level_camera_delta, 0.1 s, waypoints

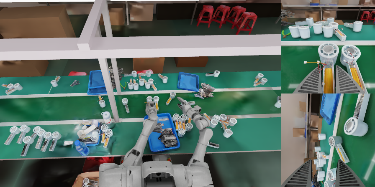R 359 1090 793, -31 38 87, 13 93 -35, 64. L 99 1199 834, -3 54 84, 100 0 4, 35. Camera 1242, 0 78 63, 100 -1 0

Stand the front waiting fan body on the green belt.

R501500500500500500501 L502506502501501501489
